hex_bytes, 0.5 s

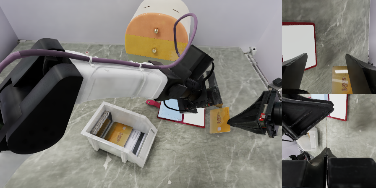R 259 397 262, -62 59 52, 59 79 -19, 0. L 220 441 344, 66 64 39, 74 -65 -20, 74. Camera 501, 2 75 66, 100 -3 0

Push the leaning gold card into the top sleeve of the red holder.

80A7ED8048118027E1FFF954669630712807765014
